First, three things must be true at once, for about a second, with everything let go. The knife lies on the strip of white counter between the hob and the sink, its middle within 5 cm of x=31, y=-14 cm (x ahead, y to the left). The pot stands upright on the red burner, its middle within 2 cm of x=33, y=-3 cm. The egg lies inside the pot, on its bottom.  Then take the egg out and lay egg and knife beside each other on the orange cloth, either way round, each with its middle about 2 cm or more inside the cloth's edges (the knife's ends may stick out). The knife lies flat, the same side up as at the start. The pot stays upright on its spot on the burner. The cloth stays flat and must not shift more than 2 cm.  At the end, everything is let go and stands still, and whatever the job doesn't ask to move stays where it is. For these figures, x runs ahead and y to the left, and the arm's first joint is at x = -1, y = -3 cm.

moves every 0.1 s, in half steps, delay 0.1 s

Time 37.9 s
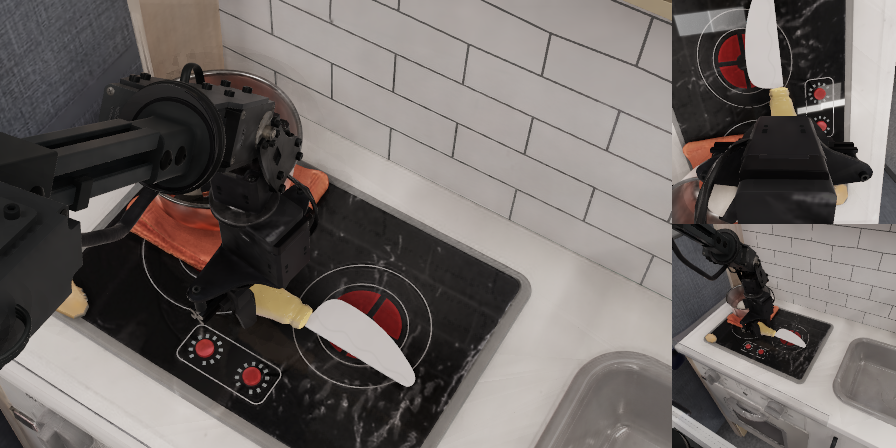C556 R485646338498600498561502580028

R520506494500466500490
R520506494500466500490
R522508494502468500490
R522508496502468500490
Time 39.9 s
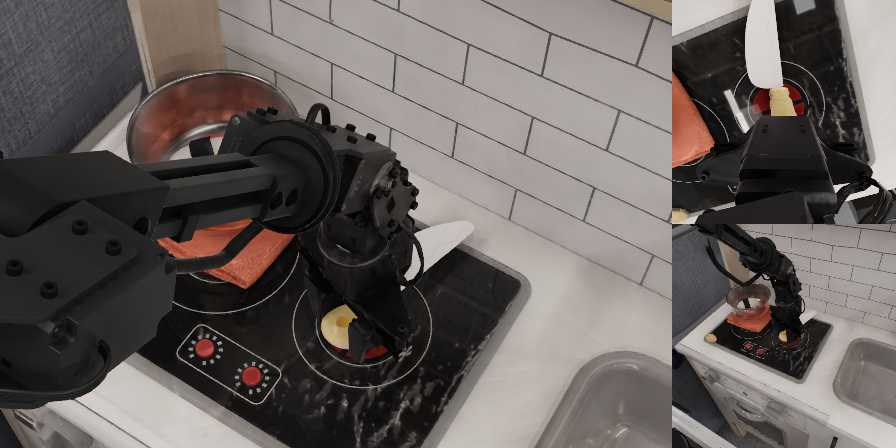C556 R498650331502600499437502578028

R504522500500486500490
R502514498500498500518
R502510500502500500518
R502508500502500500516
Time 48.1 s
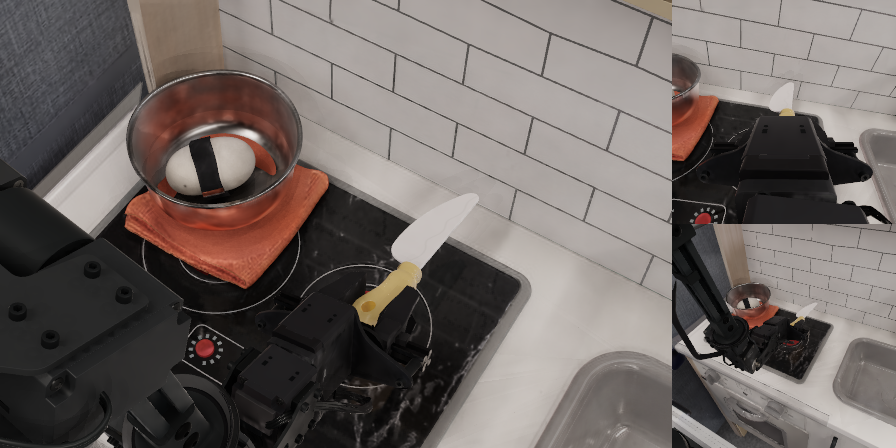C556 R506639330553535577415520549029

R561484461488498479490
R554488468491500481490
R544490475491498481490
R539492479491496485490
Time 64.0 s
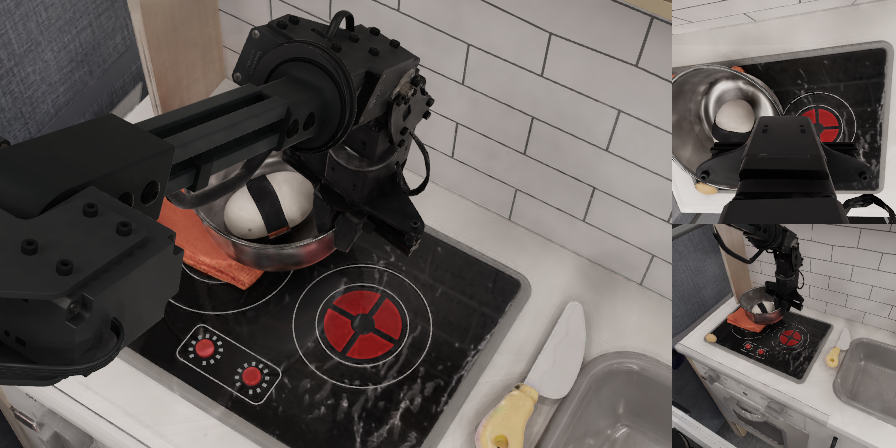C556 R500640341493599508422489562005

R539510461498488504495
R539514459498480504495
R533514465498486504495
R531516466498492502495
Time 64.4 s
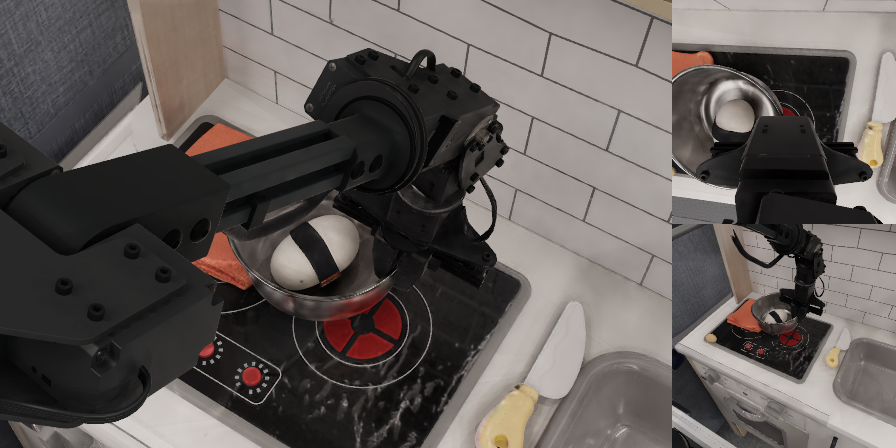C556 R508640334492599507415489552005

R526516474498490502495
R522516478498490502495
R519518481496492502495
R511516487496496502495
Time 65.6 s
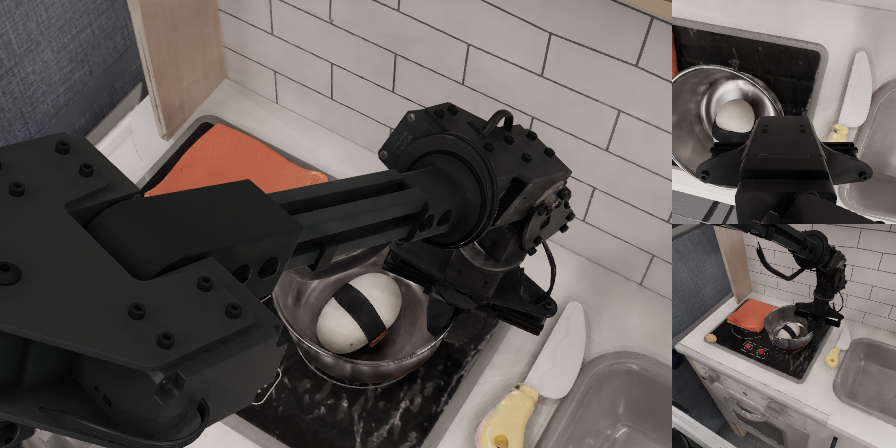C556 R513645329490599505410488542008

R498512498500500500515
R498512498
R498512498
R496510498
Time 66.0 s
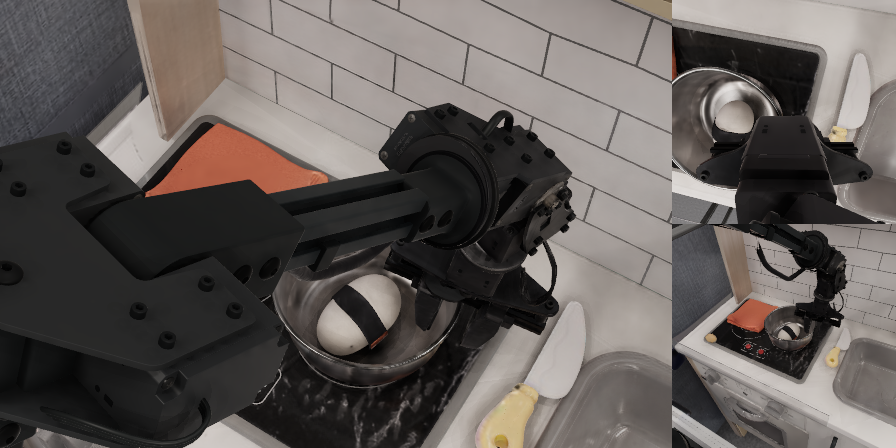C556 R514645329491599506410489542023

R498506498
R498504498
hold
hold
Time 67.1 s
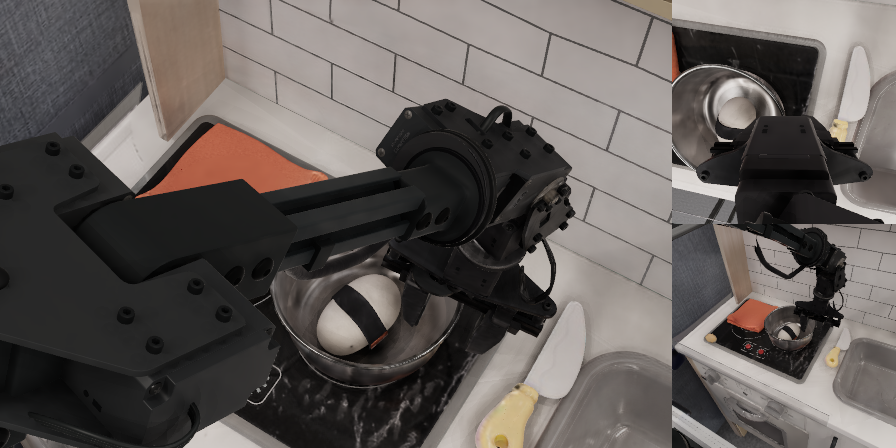C556 R512640327492600504413491549052

R447458518495510490500
R452472526495506492500
R461480519496504494500
R475494516498502496500
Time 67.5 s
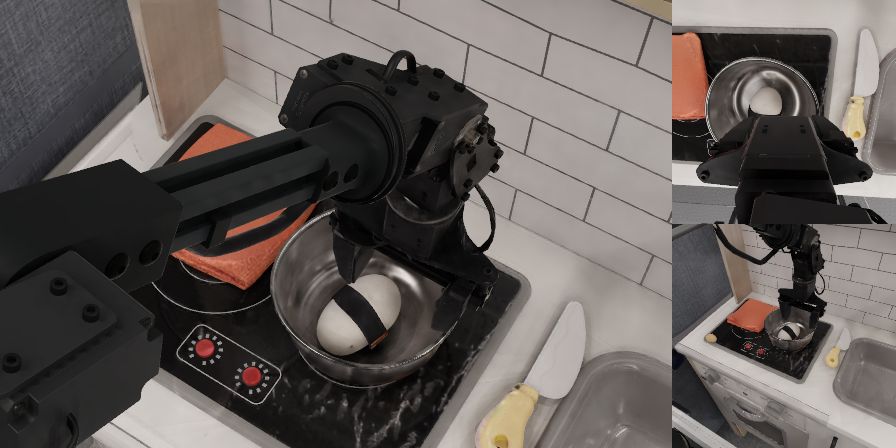C556 R504635331498600502417497556055

R485506513498502496500
R491510511496504496500
R493510511
R493508513498502498500
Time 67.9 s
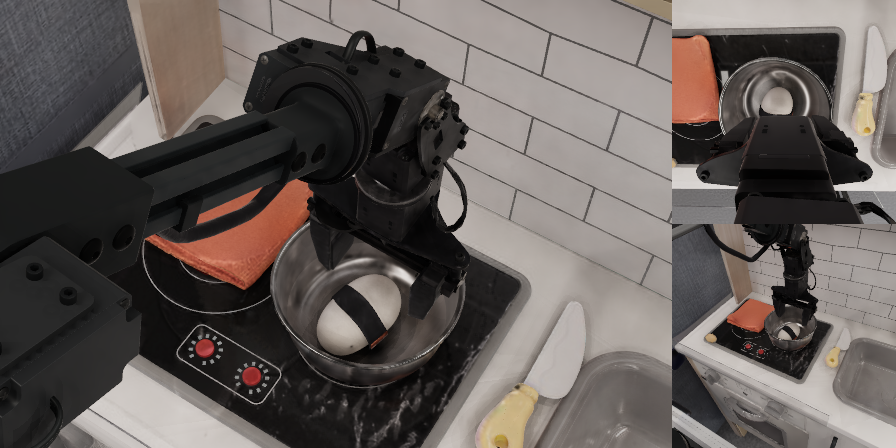C556 R502636332499600501419499558055

R495510512500504496500
R495512512500504496500
R497508512
R497504508
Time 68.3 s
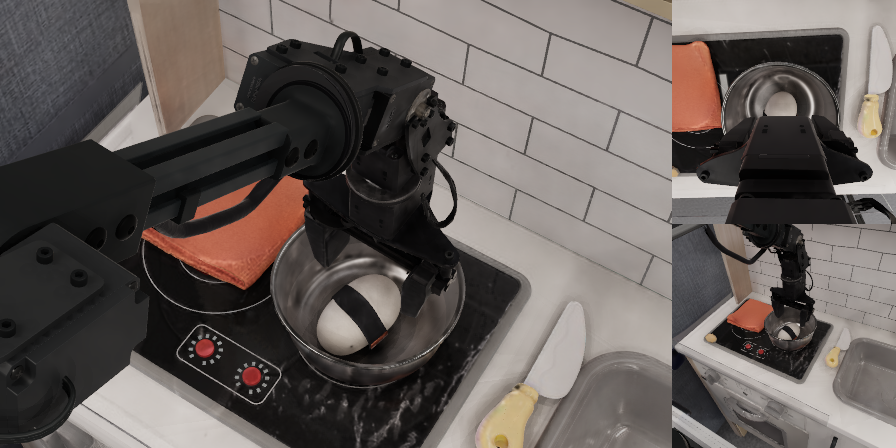C556 R501638334500600500420500561055

R496500506
R500496506
R500496506
R498498504
R498498504
R500496504
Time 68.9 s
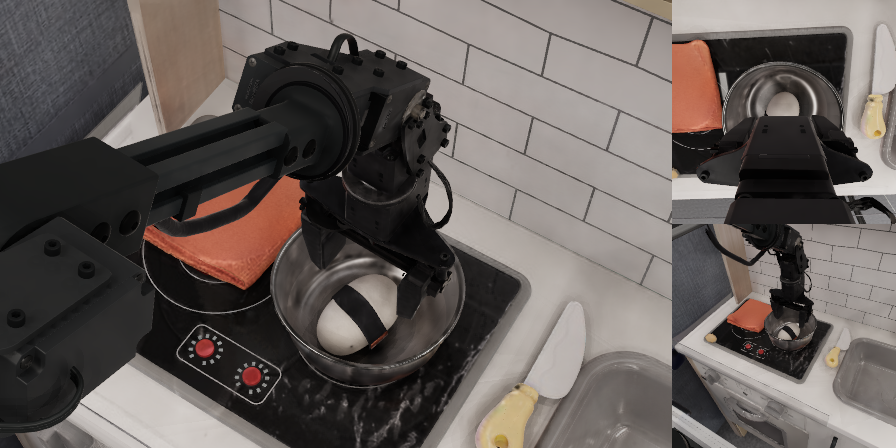C556 R501638334500600499420501560055

R500496504
hold
hold
hold
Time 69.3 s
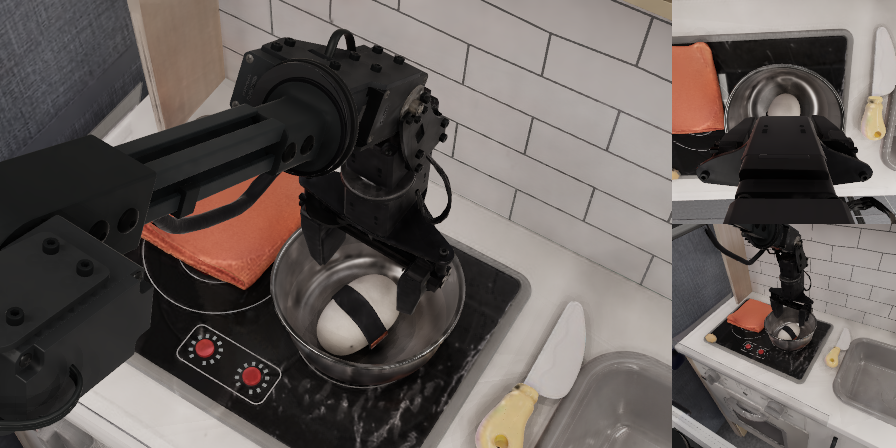C556 R501638335501600500420501560055

hold
R500506498492512505500
R500512498485522509500
R498522494481524515500
R495524492481526517500
R493534488483524517500
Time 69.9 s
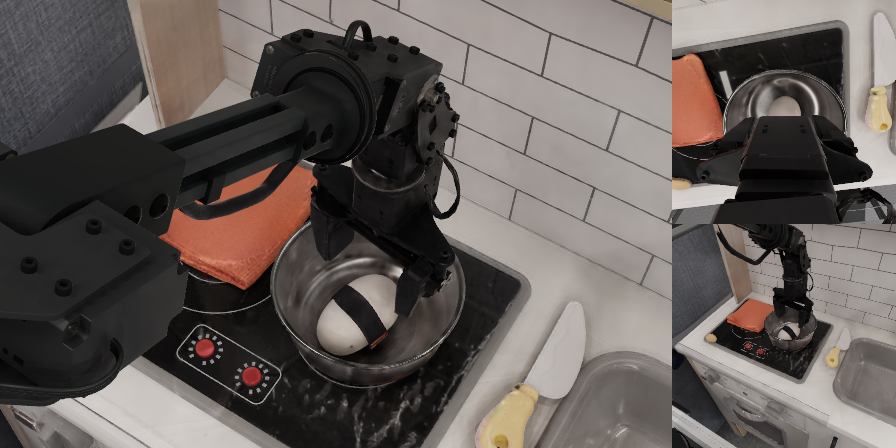C556 R501641335495599491431503572055

R493540488487520515500
R491542487491512511500
R493538486494506506500
R495530488498504504500
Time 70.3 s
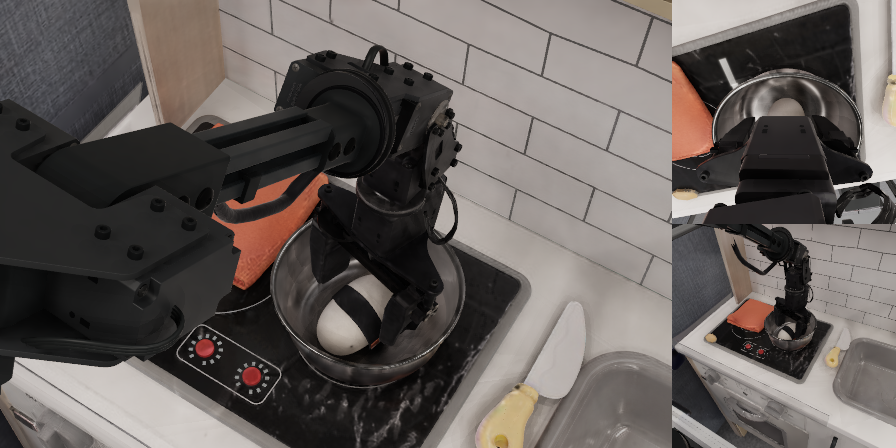C556 R500647335488598486436503577055

R495524490
R495514492498504504460
R498508494498504504460
R498506494498504502460
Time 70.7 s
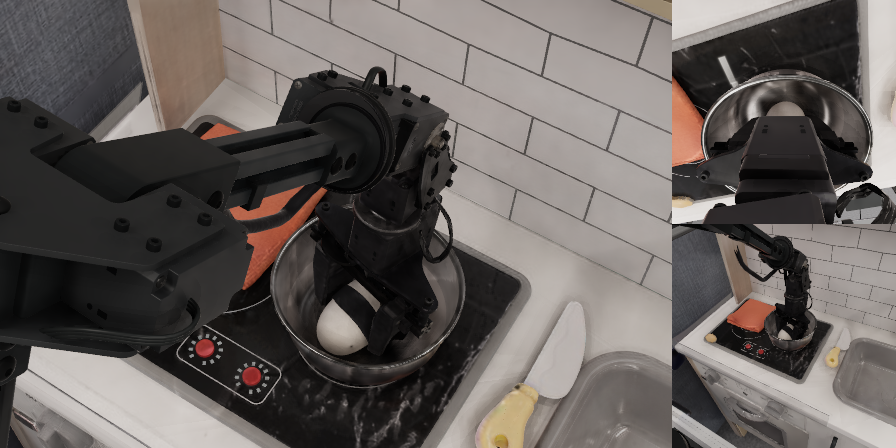C556 R499650334488598486436503577029

R498504494500504502471
R500502494500502502471
R500502494500502502471
R500494496
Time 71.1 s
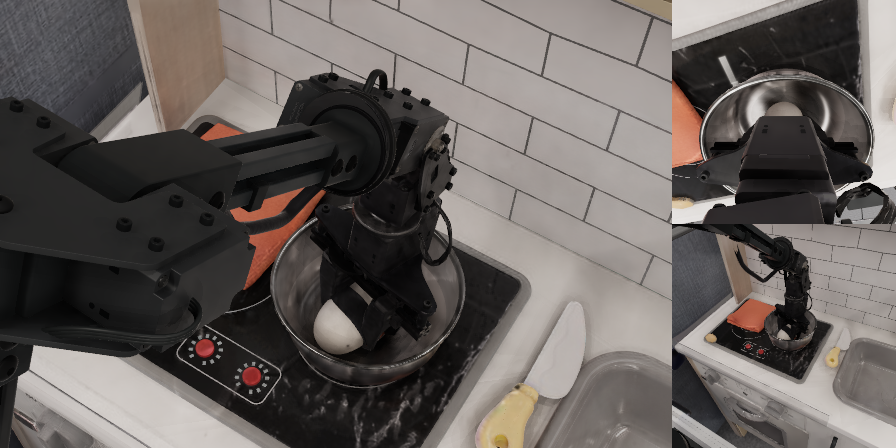C556 R499650334487598485437503578029

R500486498
R502468500
R504456502
R504446502
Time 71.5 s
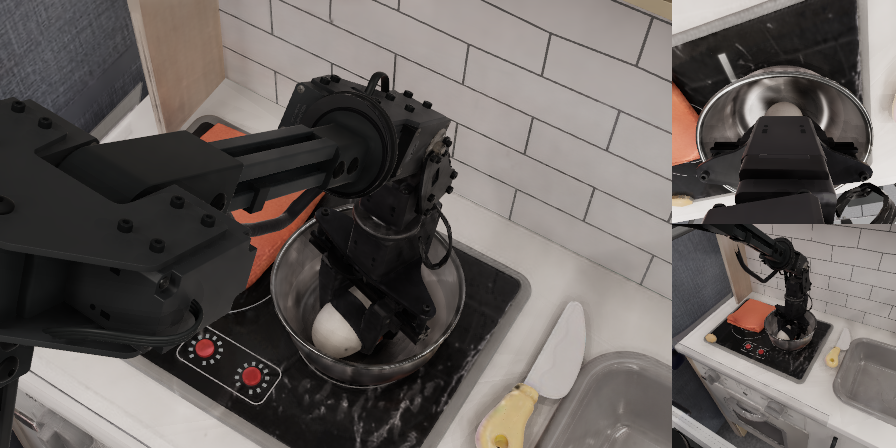C556 R498649333485597483437504578029

R509434507
R506438506
R504444504
R502464502
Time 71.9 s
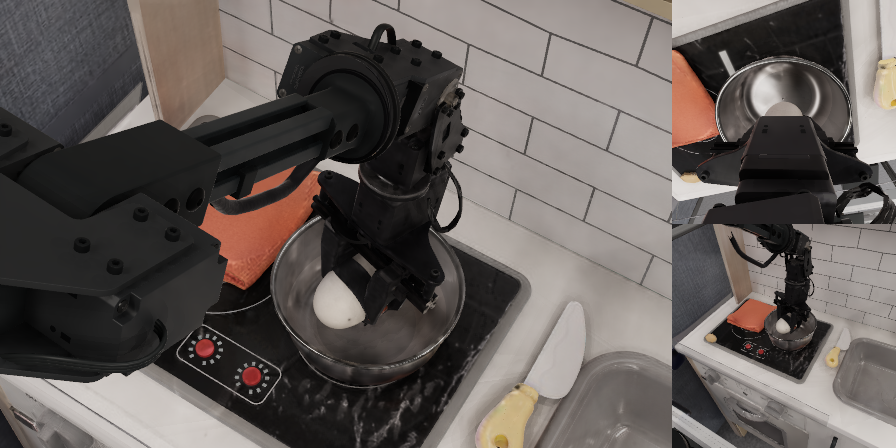C556 R499639333485597484437503578029

R504480502
R502488500
R502490500
R502490500
R502490500
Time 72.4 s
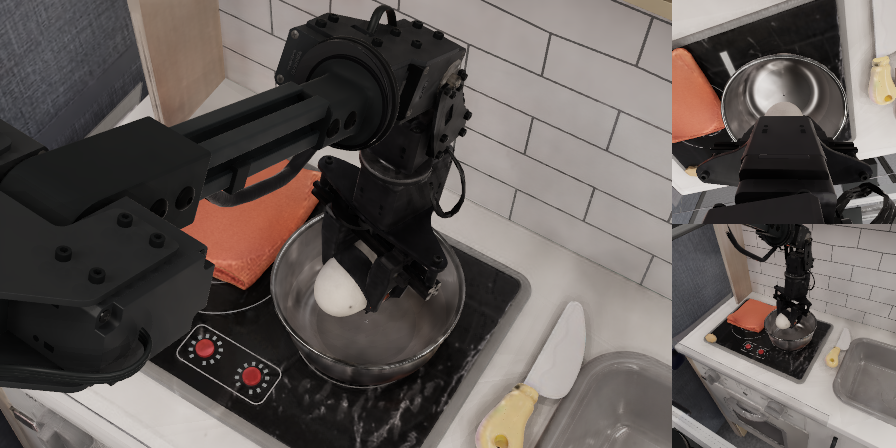C556 R499638334485598484437503578029

R502490500
R500494500
hold
hold
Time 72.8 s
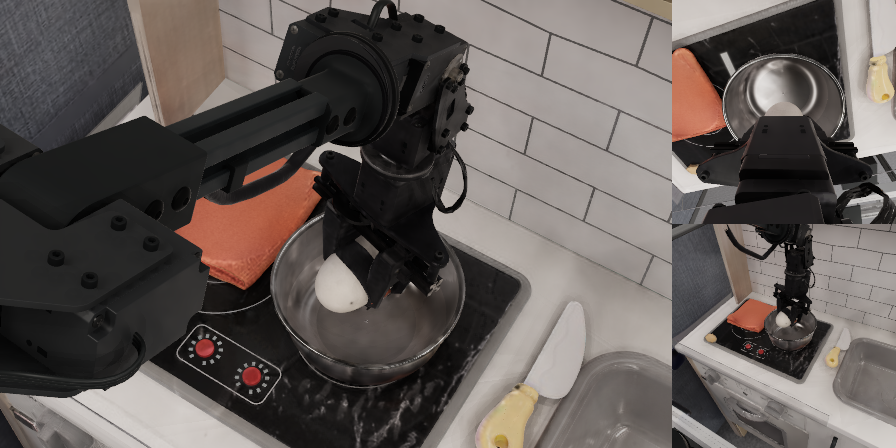C556 R500637334486598485437503578029

hold
R487492515500490500490
R474482532500480500490
R459488547500472500490
R444500560500464500490
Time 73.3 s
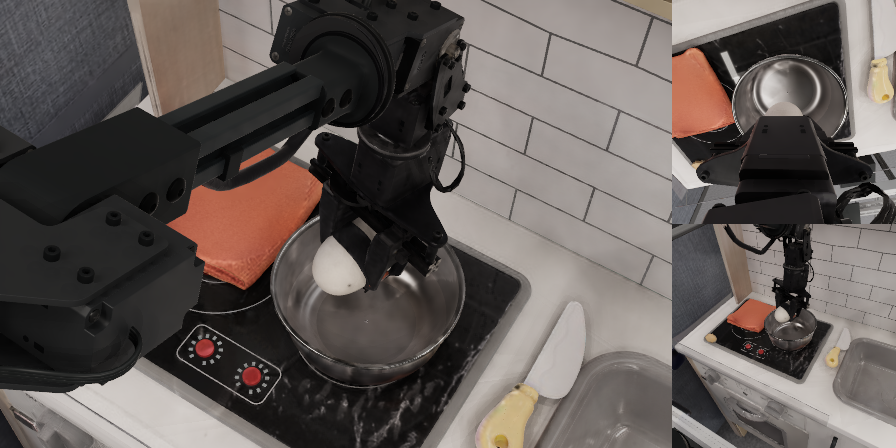C556 R497633338487598485433502574029

R446506554498468502490
R450520550498468502490
R450534550496466502490
R453534544496470500490
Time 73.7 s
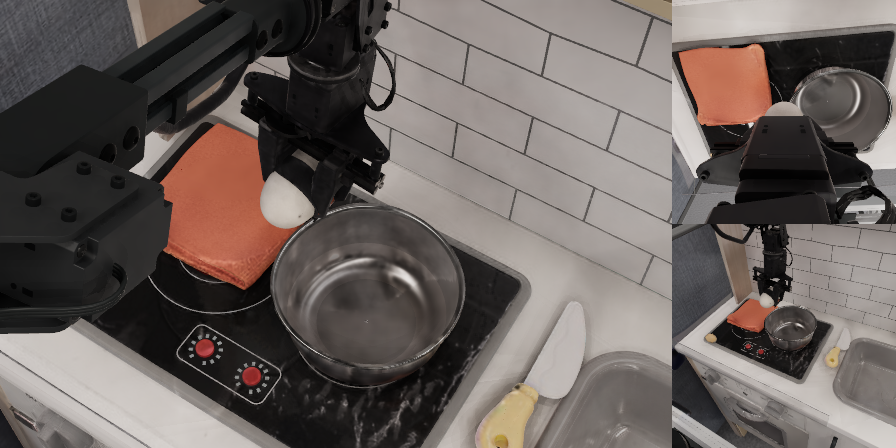C556 R489633348490598485420501559029

R460548531496472500490
R469554518498472500490
R477554514498476500490
R483546511498482500490
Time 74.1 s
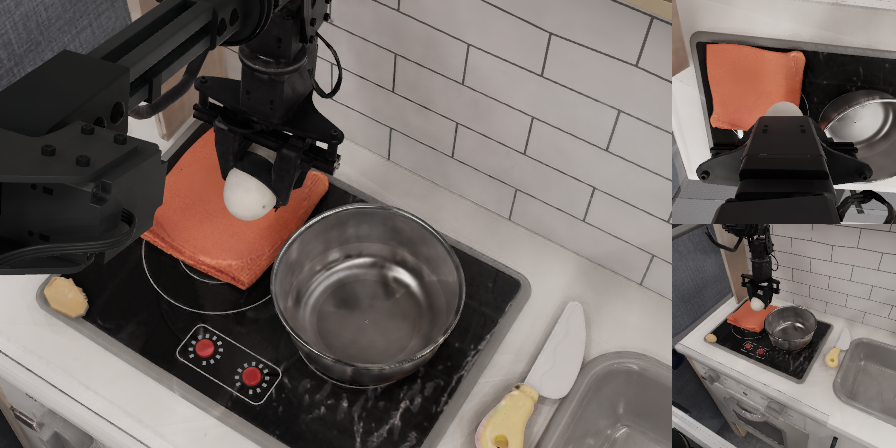C556 R483640352492598482411501546029

R486536507498486500490
R490532505500488500490
R494528504502488498490
R496528500500490498490
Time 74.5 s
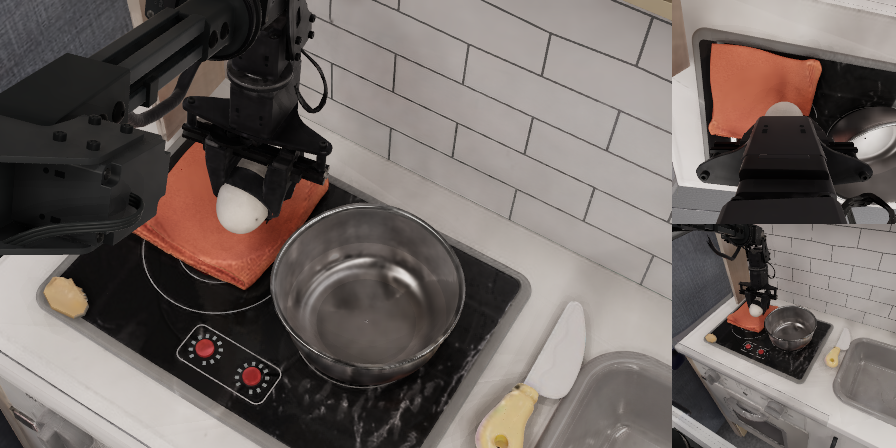C556 R482644353493598481409501541029

R494528500498490500490
R494528498498490500490
R494530498500492500490
R492526499500492500490
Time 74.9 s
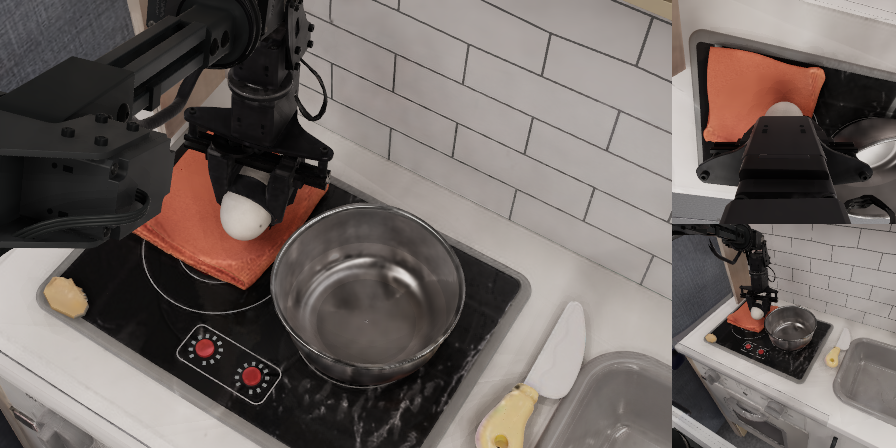C556 R482647354494598482407502538029

R494520496498492500523
R494516498498494500523
R494512498500496500519
R494514498
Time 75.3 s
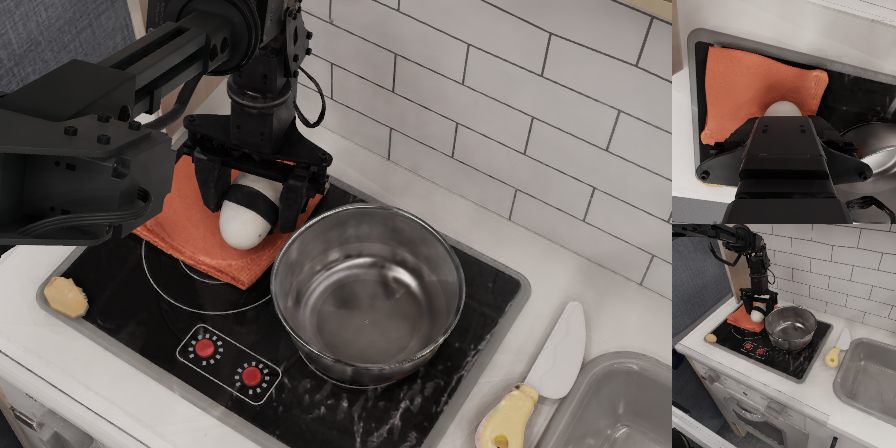C556 R482648354494598481407502536050

R496512498
R496512498
R496508498
R498506498
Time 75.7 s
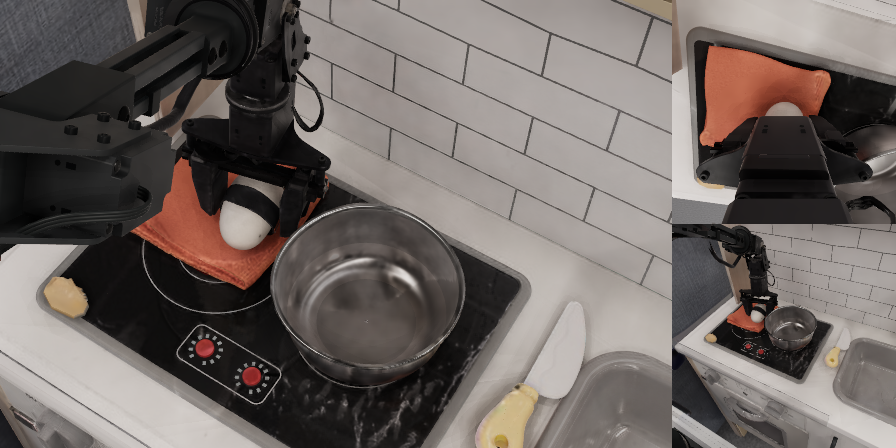C556 R482649353494598481407502535050

hold
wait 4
R500478504
R503454510
R520430496502502498494
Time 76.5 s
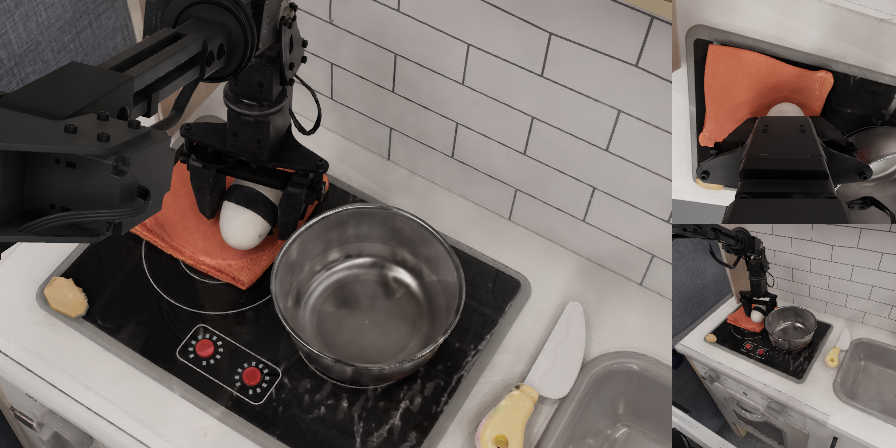C556 R482649353494598480406502535050

R537418481504506498494
R549434464508512497500
R558458449510516497500
R558474443508516497500
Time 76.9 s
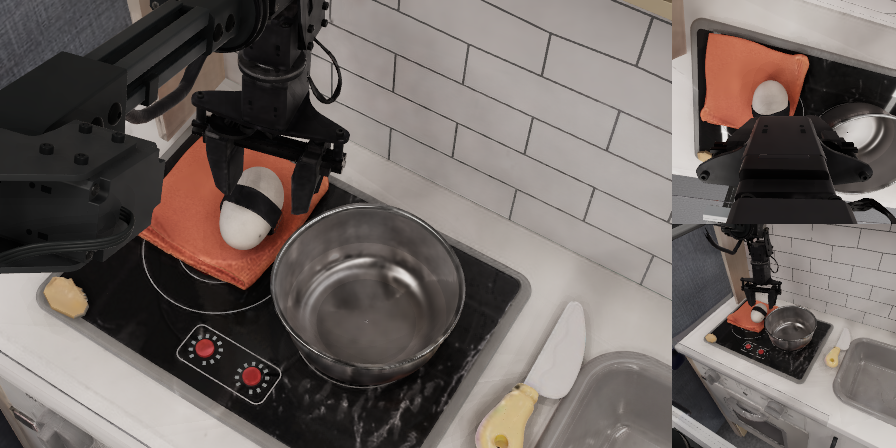C556 R487639348494598481407502537045

R556478446510514495500
R556482444510516495500
R554484446510516495500
R556484444508516495500
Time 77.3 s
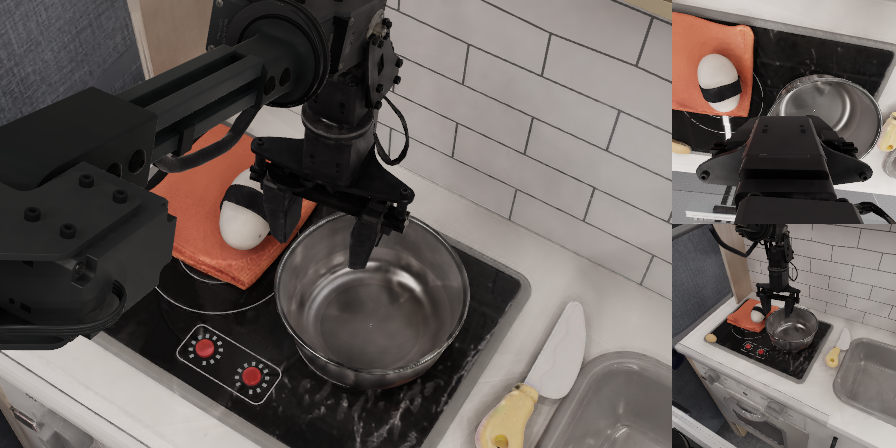C556 R496637338495599486411502545045

R558484441510516495500
R556484444510516495500
R556484444510516493500
R556486442510516493500
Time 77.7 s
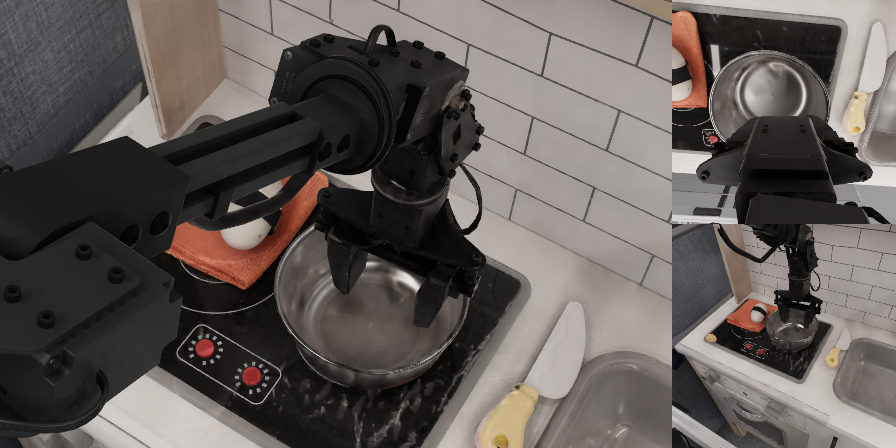C556 R506636328497600491414502551045

R552488442508516495500
R550504444508518495500
R546518450508516495500
R539524455506514498500
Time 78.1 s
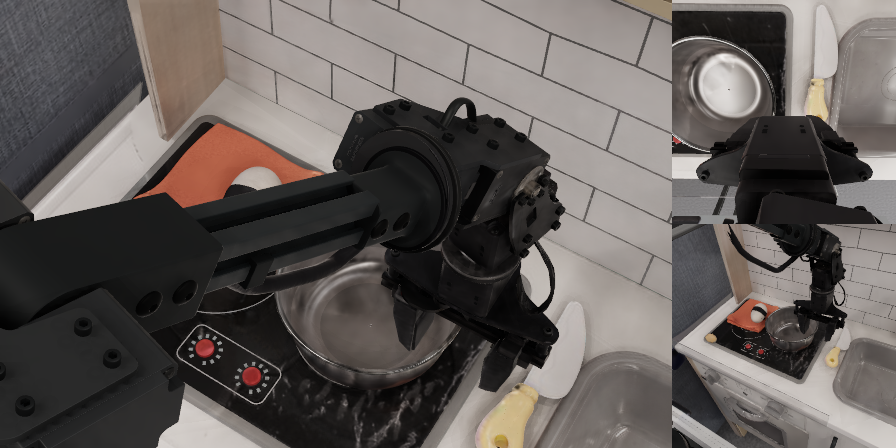C556 R514637319500600495418502557045

R528516468504512498500
R515518481502508498500
R509522489
R505526492
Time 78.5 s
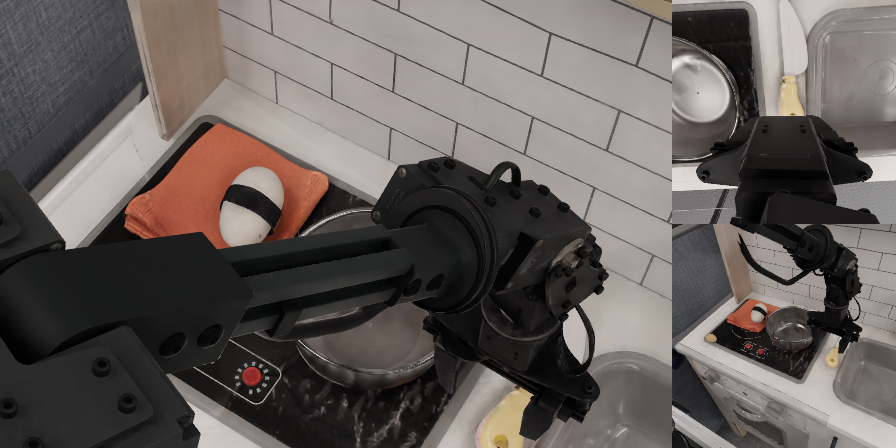C556 R519641314504600499421504561045

R503524492
R506518494
R504516494
R506514494
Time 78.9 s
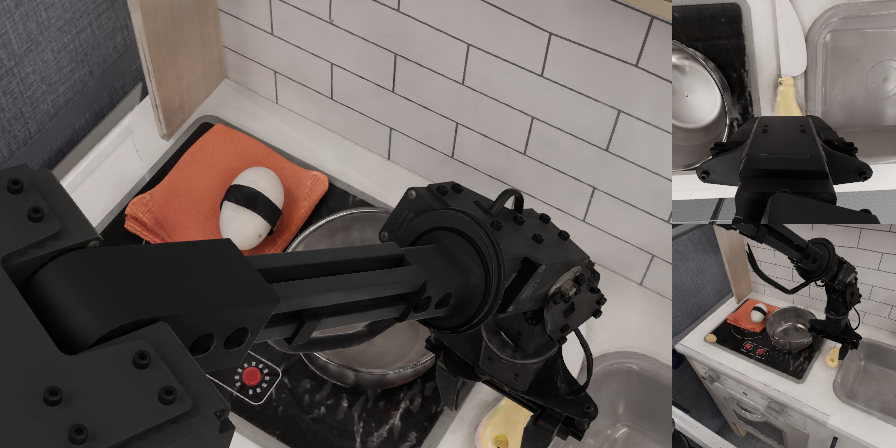C556 R519645314503600499421503561045

R504514494
R504516494
R504510496
R504502496
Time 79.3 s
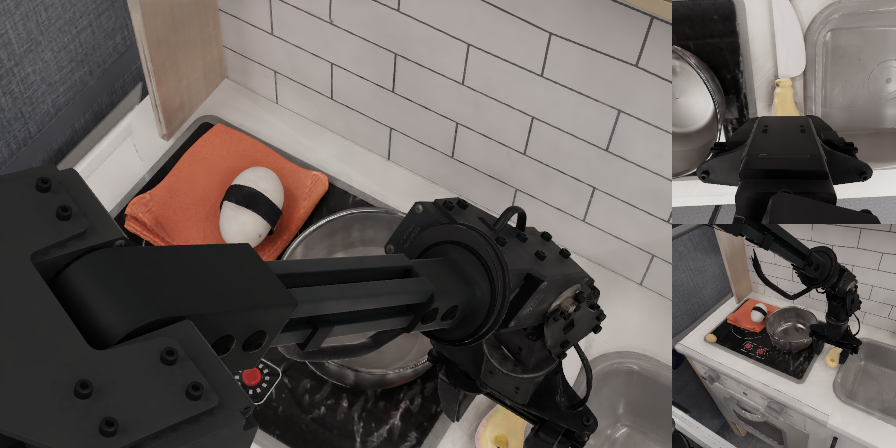C556 R519647313503600498421503561045

R504498498
hold
R504498498
R504498498
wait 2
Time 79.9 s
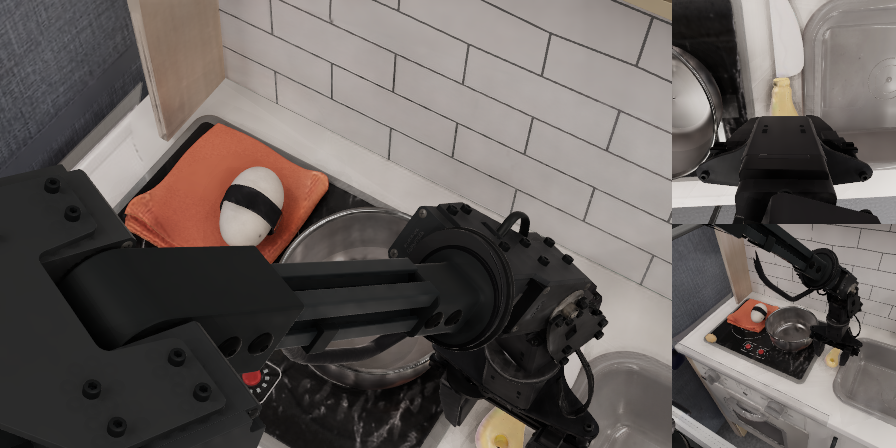C556 R520647313503600498421503561045

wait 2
R502516500
R502530502
R502534502
R500526502
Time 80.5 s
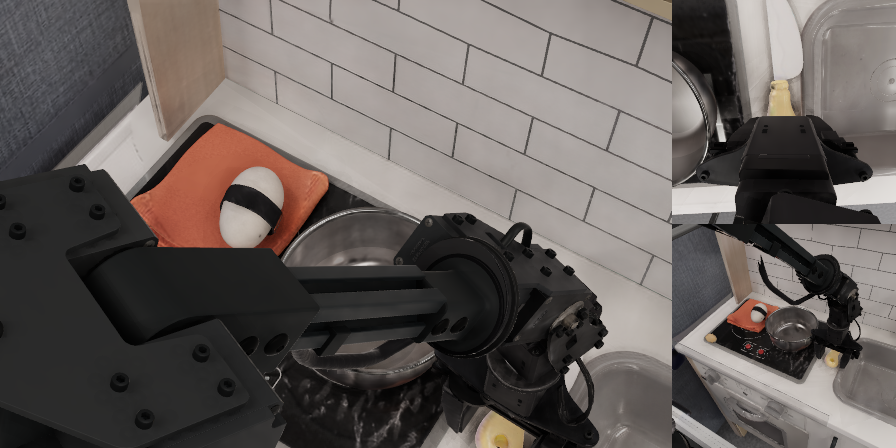C556 R520651313503600498421503561045

R500514502502500500460
R500506502502500500460
R498504502500500502468
R496506502500500502470
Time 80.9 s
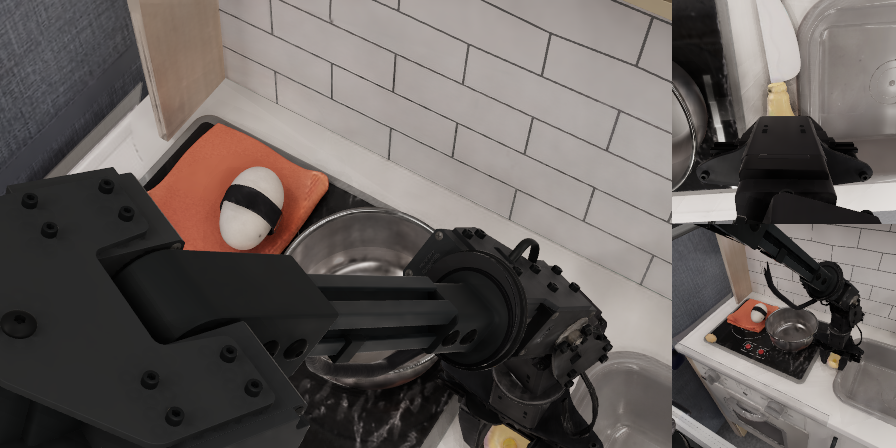C556 R521652312503600499421503562030

R496504502500500502470
R496504502500500502470
R498496500
R502488500
R508474497
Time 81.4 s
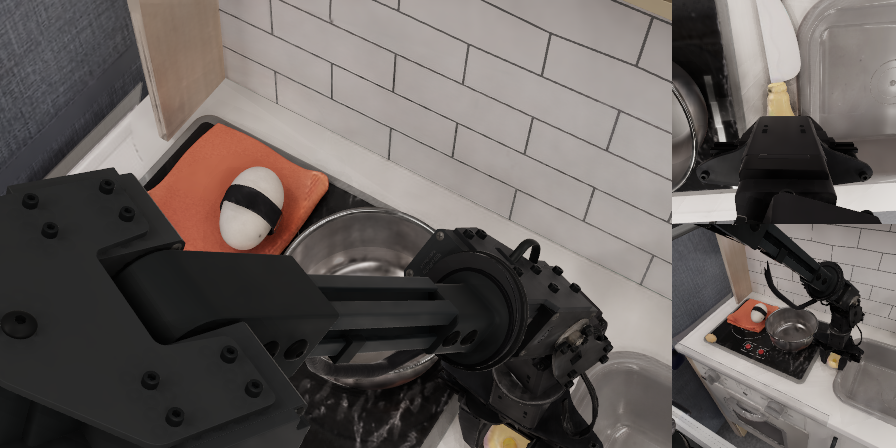C556 R521652312503600499422503562030

R514464497
R518454499
R518452497
R514464495
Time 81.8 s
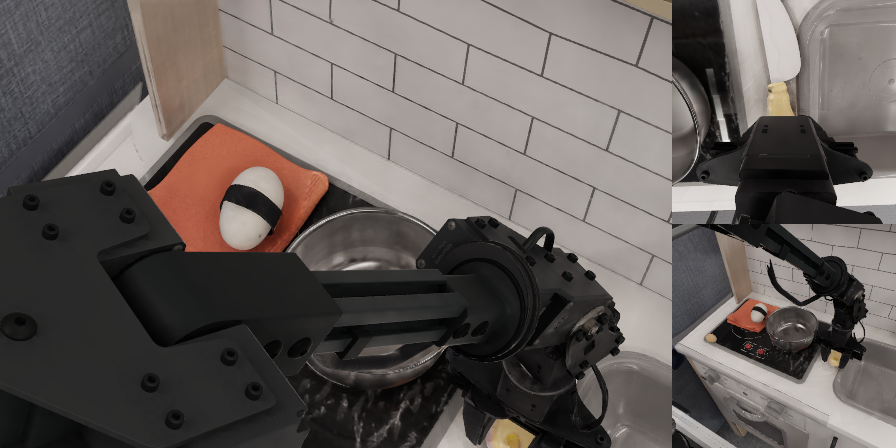C556 R522649312500600497421501561030

R510476499
R506486500
R504488498
R504488500
R504486500
R504488500
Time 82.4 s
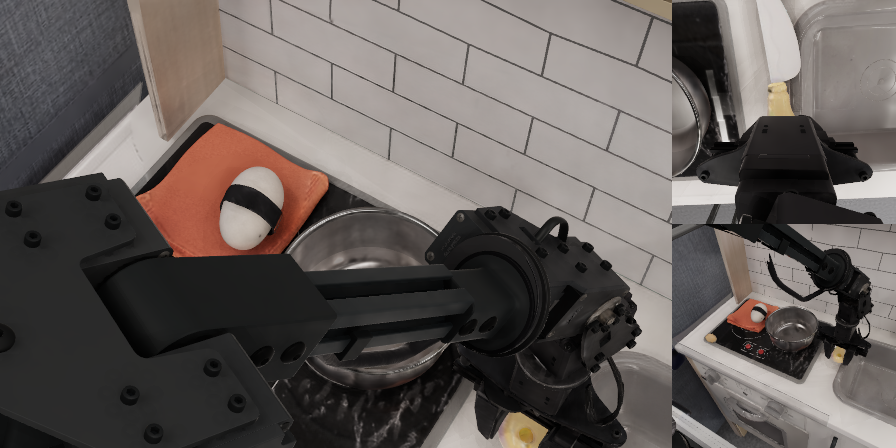C556 R523647312501600498421502561030

R502494500
hold
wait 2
R494476504
R486456507
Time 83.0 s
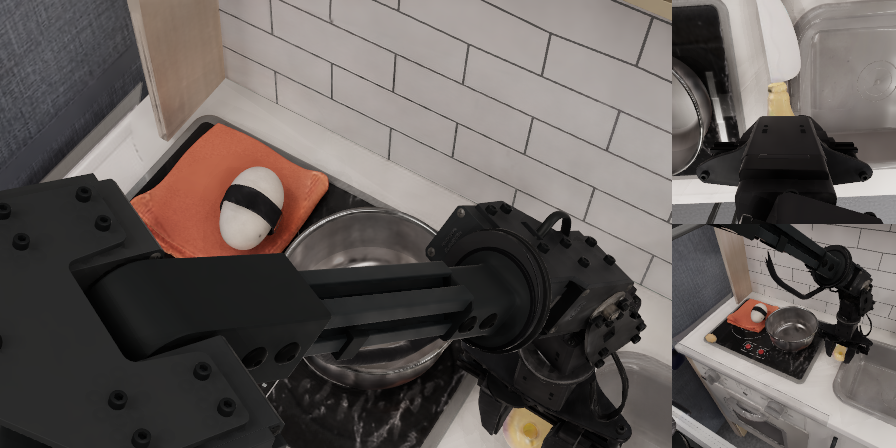C556 R523645311500600497421502561030

R470452524
R453460538502498496490
R447472542
R439486543
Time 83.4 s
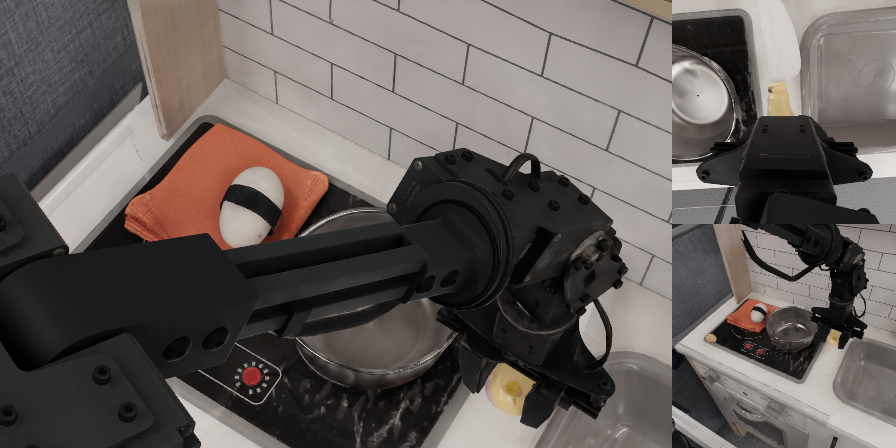C556 R517636317503600499421502562030

R433498543
R429502543
R429504545500492502490
R429504545500494500490
